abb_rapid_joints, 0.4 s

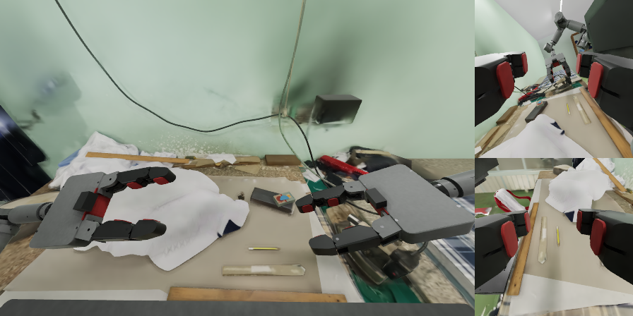R joints 49 64 -87 -88 42 -71 57, 397 -199 183, 1 88 -47, 100 -2 -1, 106. L joints -49 33 115 -109 -32 -97 4, 386 180 297, -2 -98 18, -91 -5 -41, 106. Torso joints 501. Base. Camera 131 -1 597, 82 1 -58, 1 -100 0
T_ROB_R: MoveAbsJ [48.8,64.2,-86.8,-87.5,41.5,-71.5,57.0], vmax, fine, tool0;
T_ROB_R: g_MoveTo 105.8;
T_ROB_L: MoveAbsJ [-48.9,32.8,115.4,-109.2,-31.5,-96.8,3.9], vmax, fine, tool0;
T_ROB_L: g_MoveTo 106.0;
Set_torso [501.4];
Set_base [0.0,0.0,0.0];

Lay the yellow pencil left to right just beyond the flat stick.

Stop;
